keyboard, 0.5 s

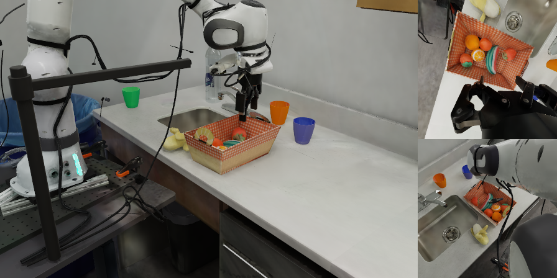R 123 456 1202, 1 99 13, 45 -12 88, 88. Camera 608, 0 41 91, 100 0 0

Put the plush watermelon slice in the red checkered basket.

> d1 r1 x1
